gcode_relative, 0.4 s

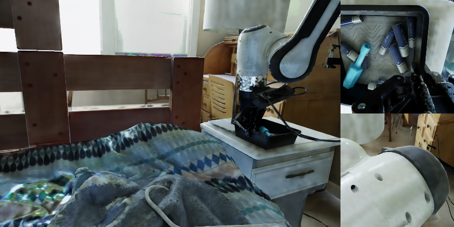R 584 -86 115, 3 -27 -96, 36 90 -24, 9. Camera 296 676 374, 63 -74 -26, -75 -66 4

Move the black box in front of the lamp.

G91 G1 X-0.2 Y0.2 Z1.3 A0.3 B0.2 C0.2 S48.6
